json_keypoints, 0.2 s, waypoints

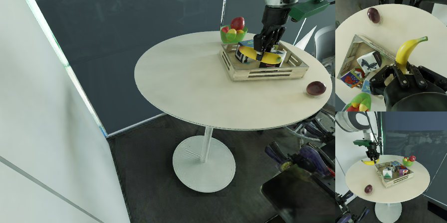R 519 3 124, -2 -2 -100, -11 99 -1, 35. Camera 138 565 427, 67 -26 -70, -43 -90 -7
{"arm": {"points": [521.7, 5.3, 243.7, 521.8, -23.8, 124.2, 516.0, 30.7, 123.4]}}

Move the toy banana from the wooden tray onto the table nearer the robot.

{"arm": {"points": [479.7, 19.6, 230.1, 482.4, 9.6, 110.2, 477.0, 28.9, 110.1]}}
